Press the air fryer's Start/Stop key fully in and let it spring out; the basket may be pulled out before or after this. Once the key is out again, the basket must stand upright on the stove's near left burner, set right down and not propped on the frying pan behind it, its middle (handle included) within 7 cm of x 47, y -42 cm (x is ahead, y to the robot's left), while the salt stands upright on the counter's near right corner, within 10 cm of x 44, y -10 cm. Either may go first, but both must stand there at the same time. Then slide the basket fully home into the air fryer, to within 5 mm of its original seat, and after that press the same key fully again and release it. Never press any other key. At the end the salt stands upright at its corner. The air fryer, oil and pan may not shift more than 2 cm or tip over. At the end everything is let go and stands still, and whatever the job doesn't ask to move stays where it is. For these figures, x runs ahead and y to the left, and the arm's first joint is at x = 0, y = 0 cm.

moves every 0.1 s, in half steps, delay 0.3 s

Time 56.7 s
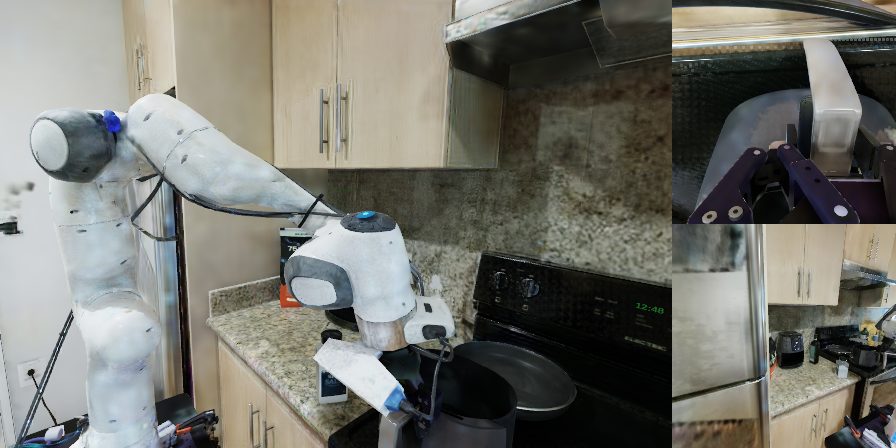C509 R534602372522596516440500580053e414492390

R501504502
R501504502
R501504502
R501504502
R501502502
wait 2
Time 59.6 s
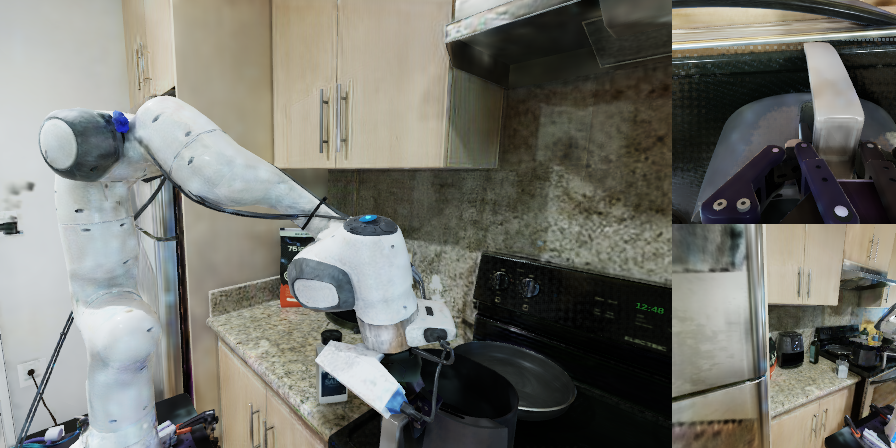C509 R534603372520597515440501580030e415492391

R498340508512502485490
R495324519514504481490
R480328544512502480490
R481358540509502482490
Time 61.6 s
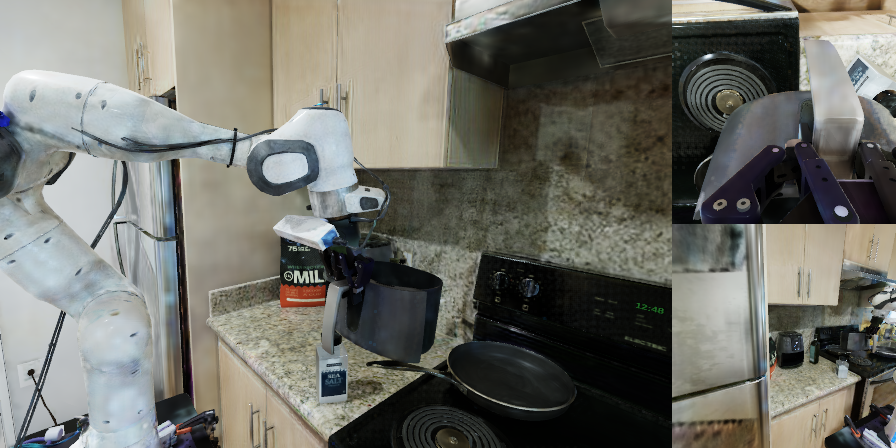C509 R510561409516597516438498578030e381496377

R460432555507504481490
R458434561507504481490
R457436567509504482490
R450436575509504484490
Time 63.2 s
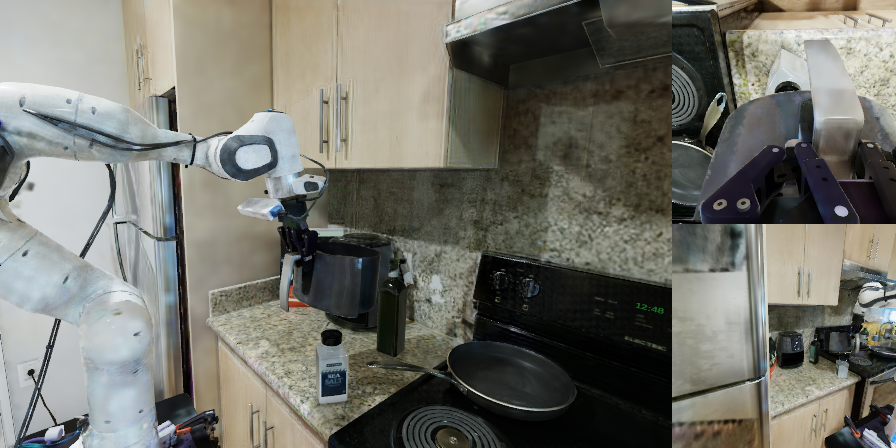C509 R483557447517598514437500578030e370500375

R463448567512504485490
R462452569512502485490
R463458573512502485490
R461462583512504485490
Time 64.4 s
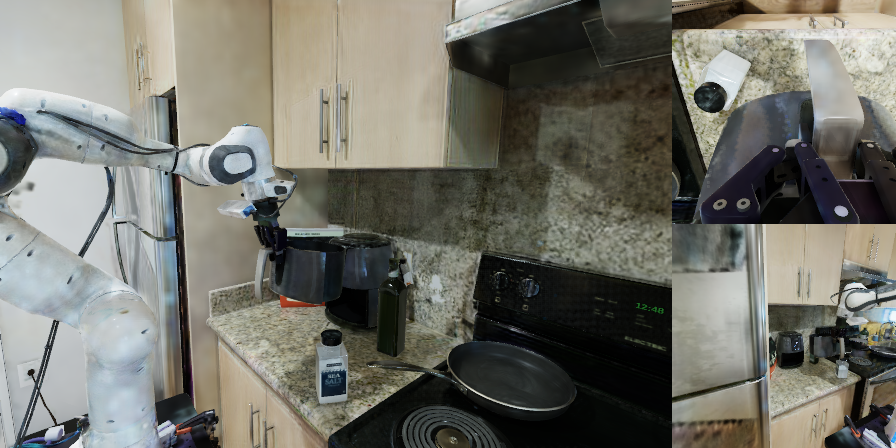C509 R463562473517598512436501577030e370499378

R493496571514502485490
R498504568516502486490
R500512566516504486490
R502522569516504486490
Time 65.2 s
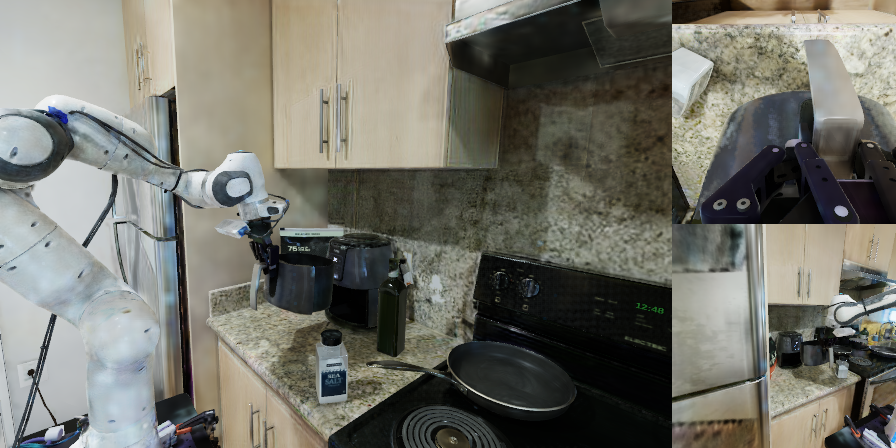C509 R456579490517598512436502577030e376495385

R509512557516504486490
R512518553516504488490
R517522552516504488490
R521528551516502486490
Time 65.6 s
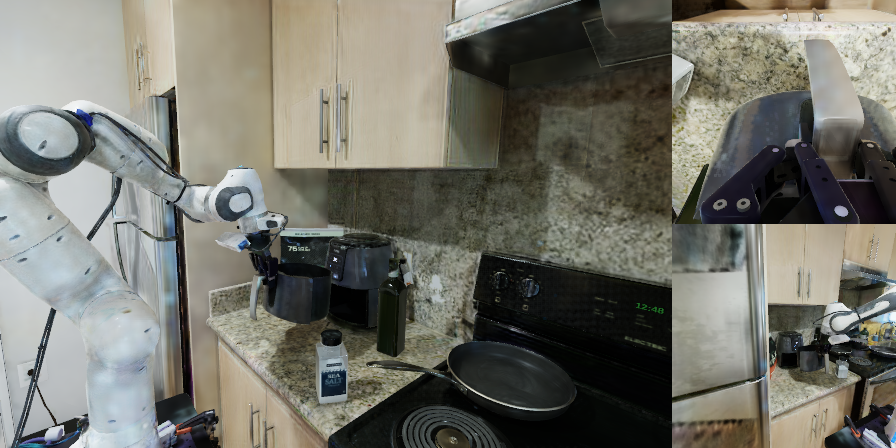C509 R454589495517598512436502577030e380493391

R524534548514502485490
R530532543514502485490
R536522537512502485490
R539508531513504483490
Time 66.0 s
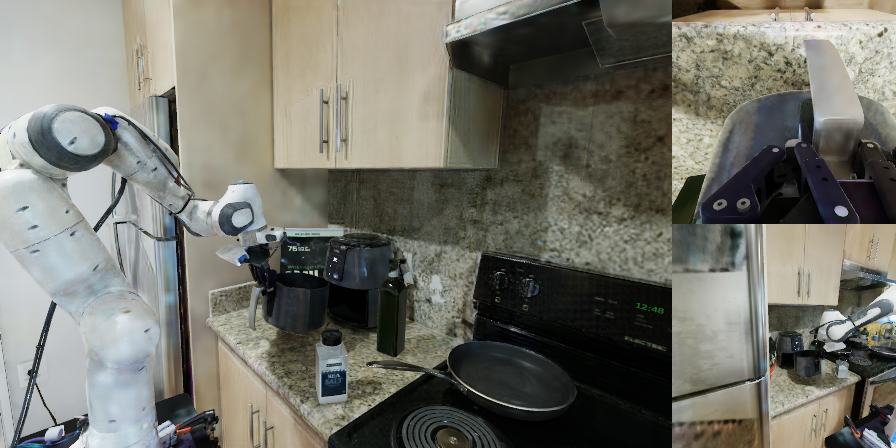C509 R452600500516598513436500577030e385491397

R540496528513504483490
R538486527515502483490
R537478525515502483490
R537474523515502483490
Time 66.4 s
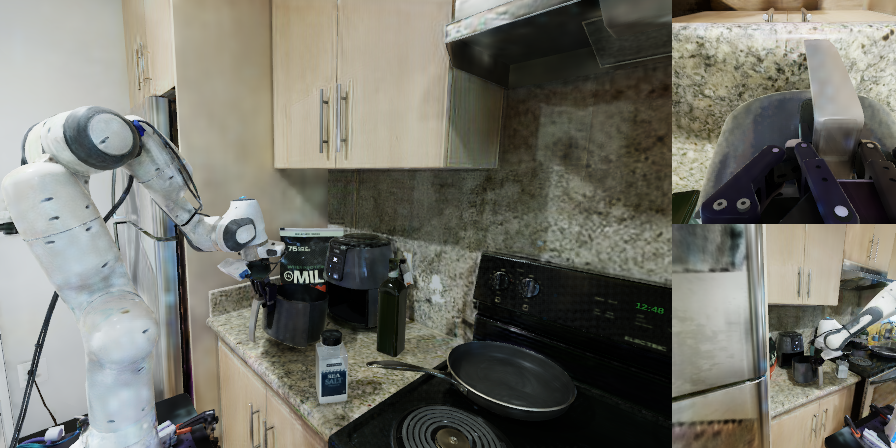C509 R452610502515598512437500577030e390490404

R536472520513502483490
R535474518513502483490
R533478515512502485490
R531478515512502485490
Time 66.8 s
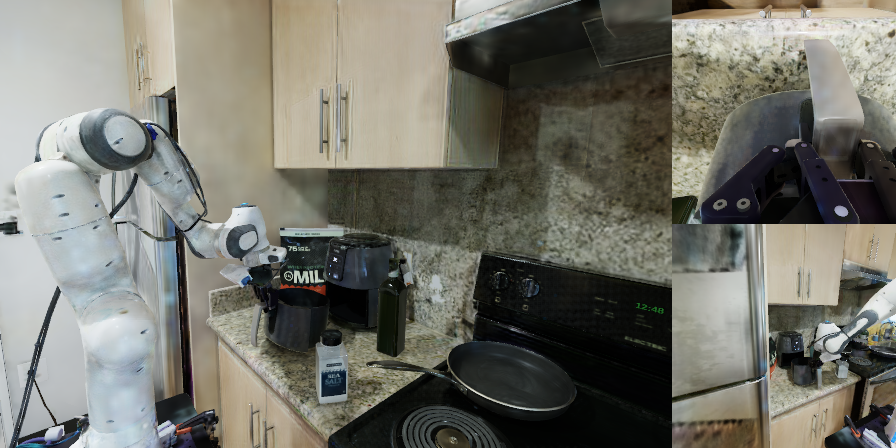C509 R453613504516598513437500577030e393490407

R530476512512502487490
R526474511510502486490
R525474509509502488490
R525472509509502488490
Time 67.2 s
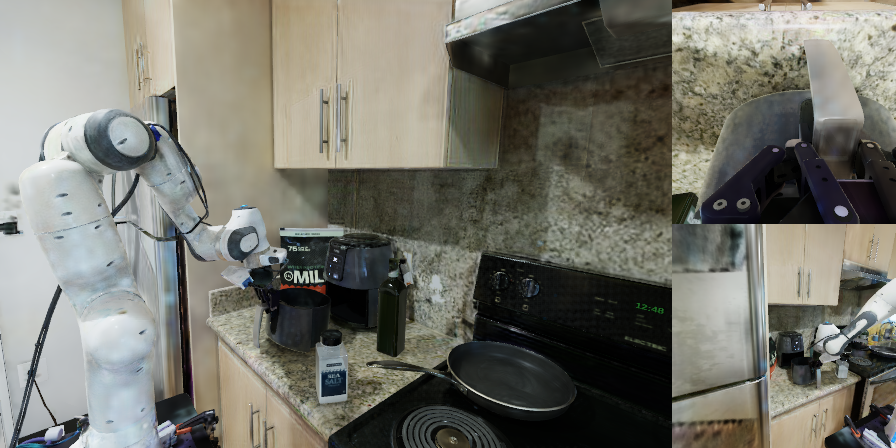C509 R454614505517597515436500577030e394490408

R525472509509502488490
R525472509509502488490
R523472508509502488490
R519472507509500490490
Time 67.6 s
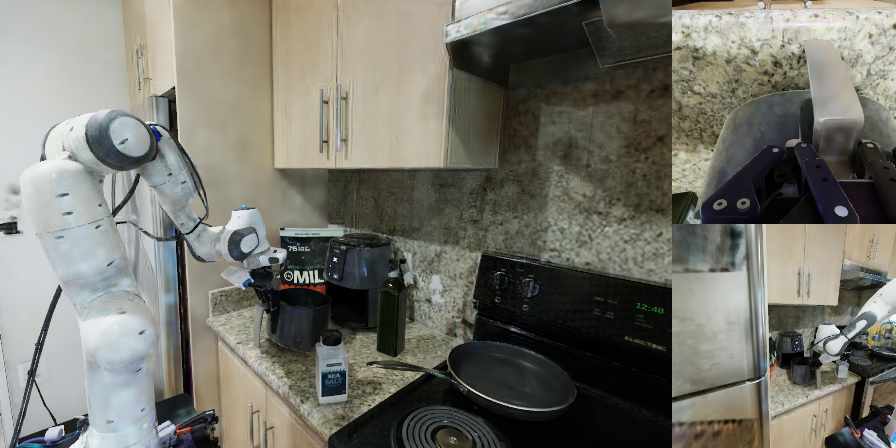C509 R454614505518597515437500577030e394490408

R513472506507500491490
R506478502504500495490
R501484496
R499490496
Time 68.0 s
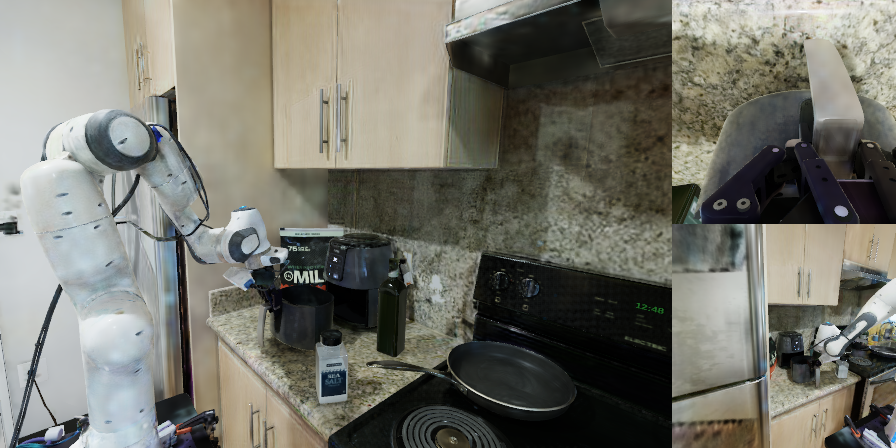C509 R457613506521596518437499578030e393490408

R497496495
R497502497
R498504499
hold
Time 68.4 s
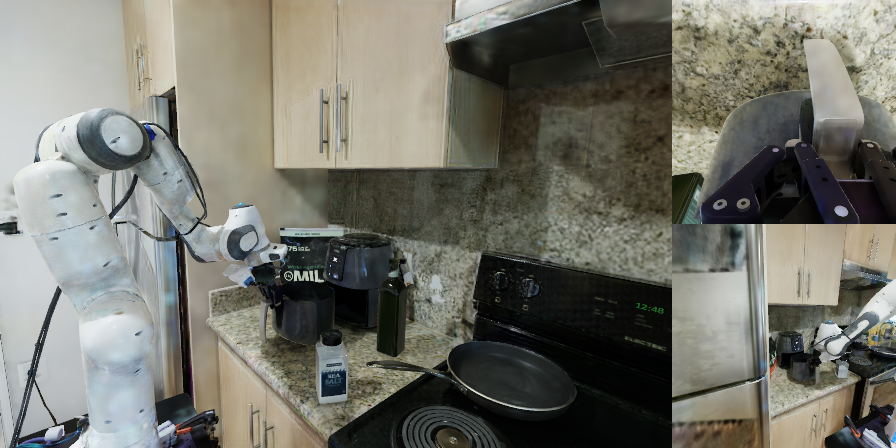C509 R457610506523595519437500578030e392490407

hold
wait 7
R499500504
R499498504
R501498504
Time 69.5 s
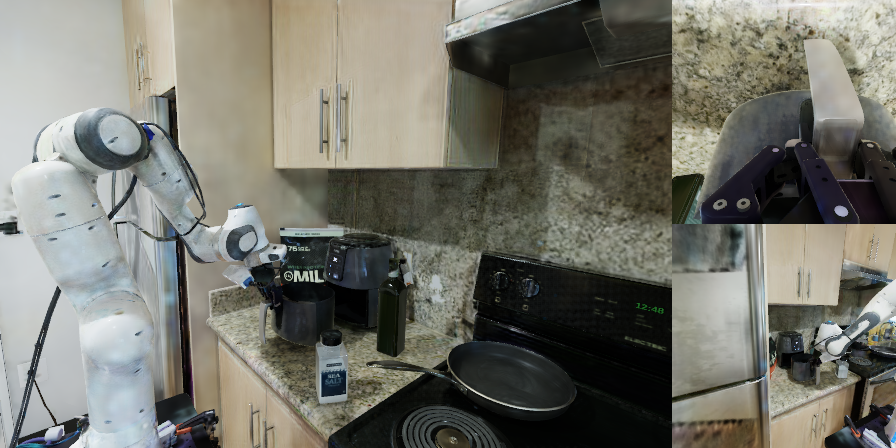C509 R457611505523596518437500578030e391490406

R499498504
hold
hold
hold
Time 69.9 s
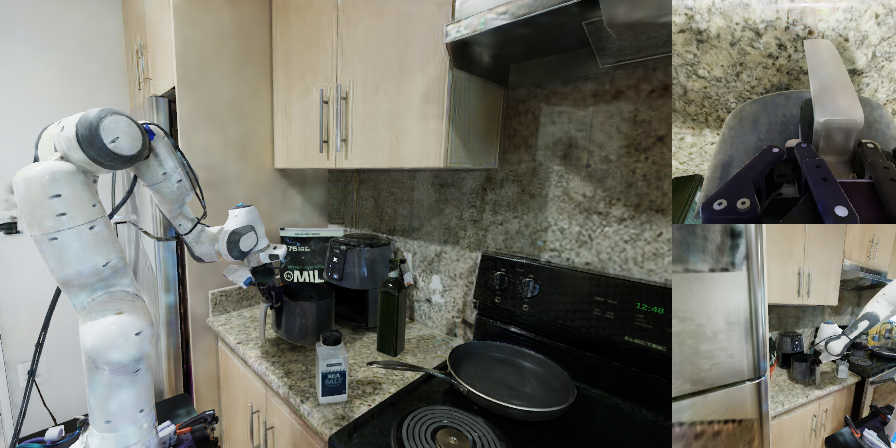C509 R457611506523596518437500578030e392490407

hold
R515506512
R530512525
R542512534
R552510537
R553508535
R543506526
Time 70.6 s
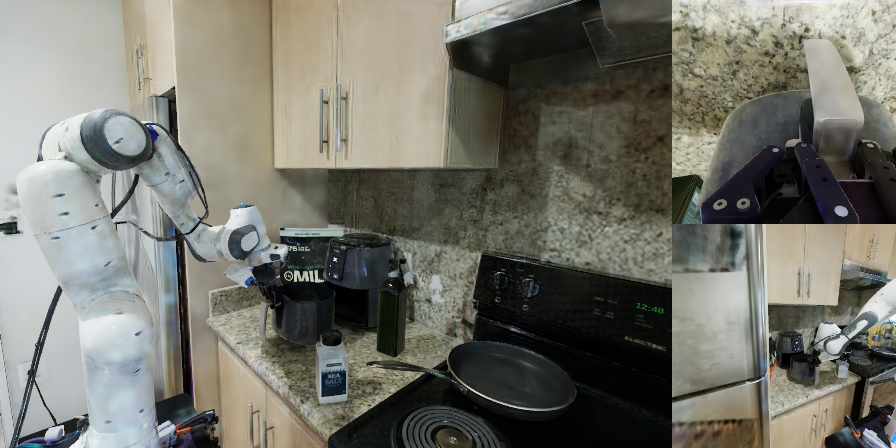C509 R458611508522596519437499578030e394490409

R535504522
R529500516
R527498514
R527498514
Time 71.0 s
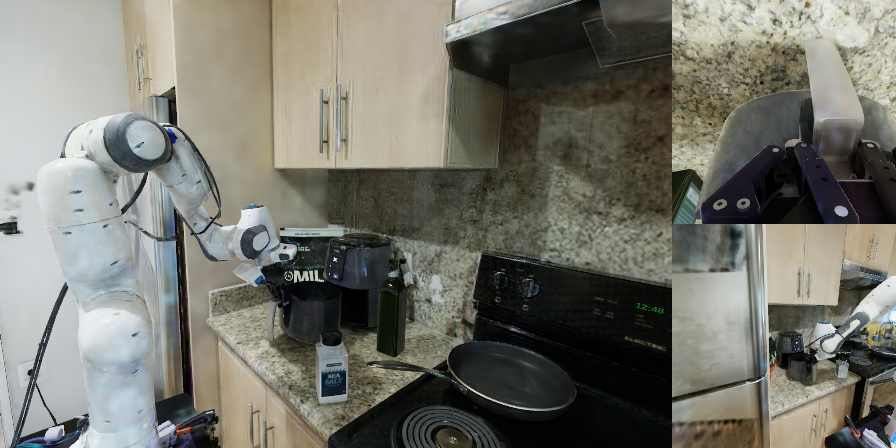C509 R464612512521596519438498578030e400490413

R528498512
R526498509
R523498506
R520500503
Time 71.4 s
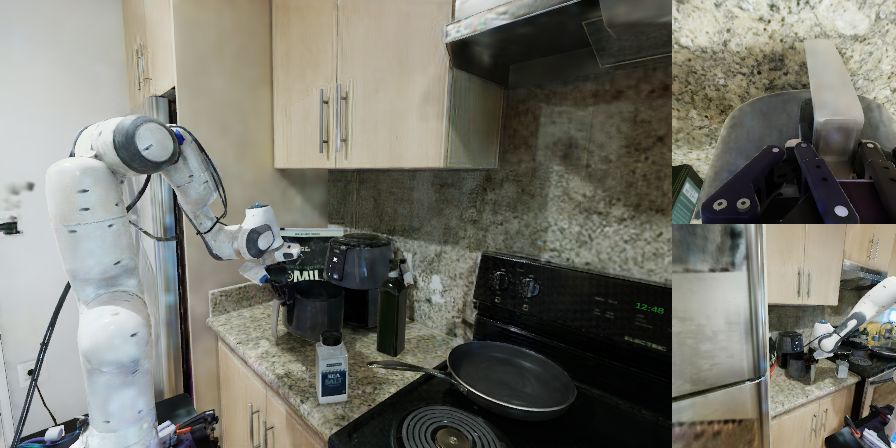C509 R466611515521596519437498578030e403491414

R515500500
R513502497498500493490
R512502495498500493490
R510502494
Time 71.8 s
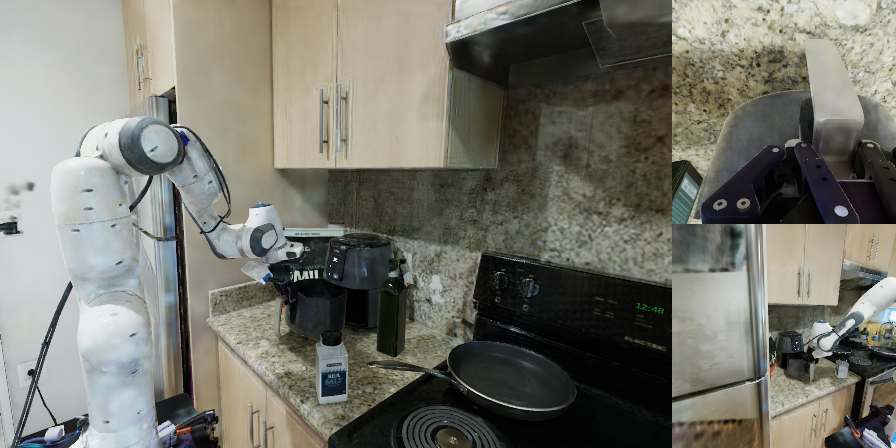C509 R468611516521596519438498578030e404491415

R507502496
hold
hold
R497500503
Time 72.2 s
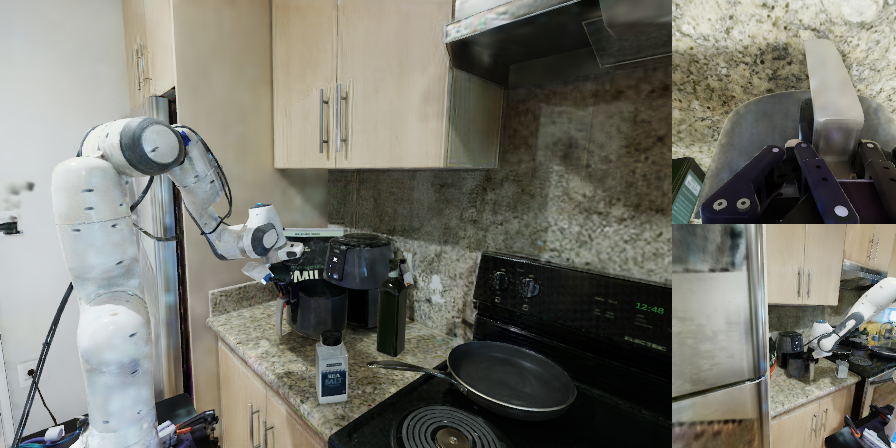C509 R469611515523596518438500578030e404491416

R497500503
hold
hold
hold
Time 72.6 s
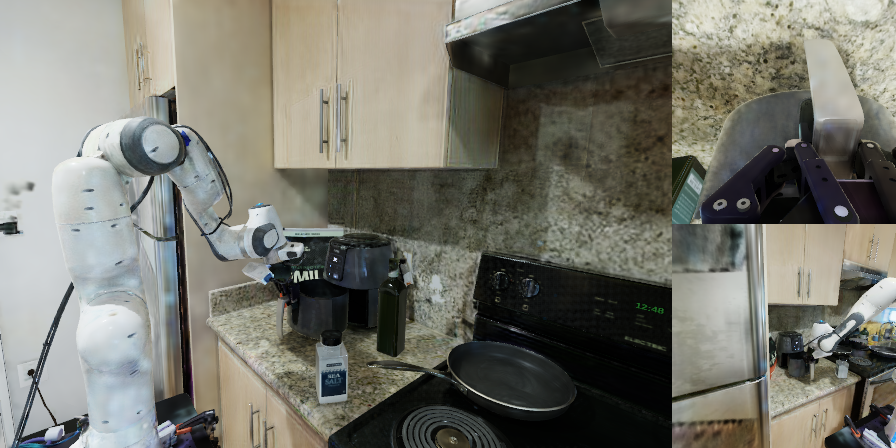C509 R469611515523596518438501578030e405491416

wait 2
R507498506
R513498512
R520498518
R526498526
R531496529
R533498532
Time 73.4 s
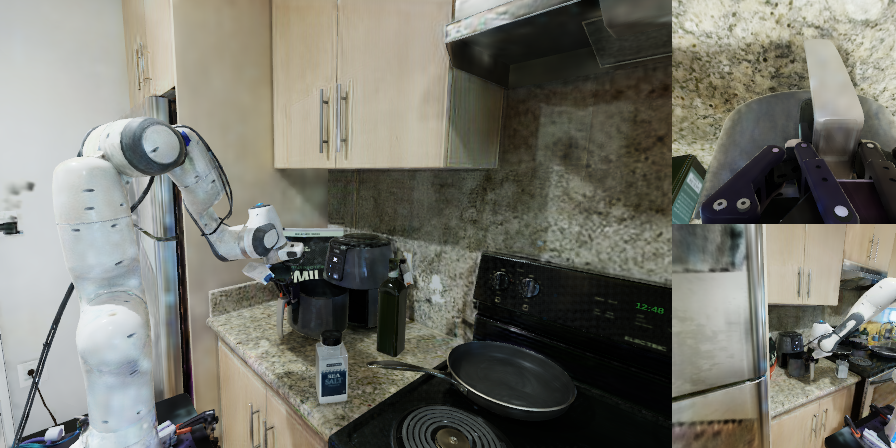C509 R470611516524595518438501578030e405491416

R533498532502500501490
R531500529
R531500529502500499490
R531502529
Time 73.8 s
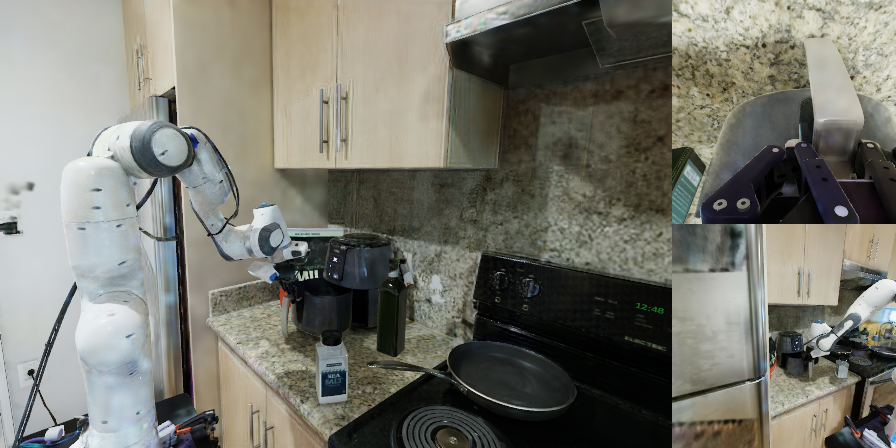C509 R474611519524595519437500578030e409492418

R531502529
R533502530
R535502530
R536502528501500498490
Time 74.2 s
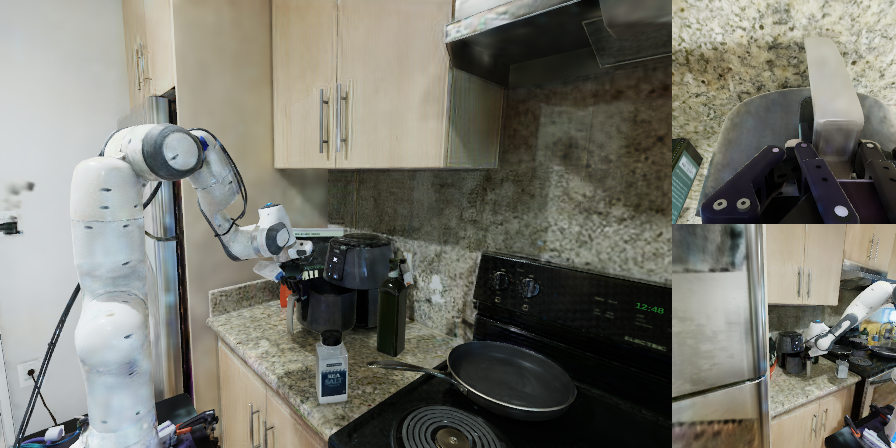C509 R477611522525595520437500578030e412493420

R534502528
R534502526
R532502527
R532502527
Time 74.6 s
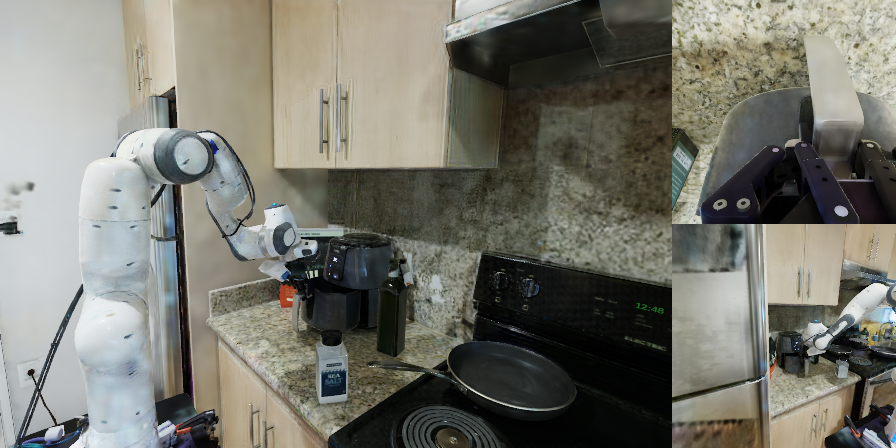C509 R482611526526594521437500578030e417494422

R532502526500500500490
R532504526
R532504526
R532504527
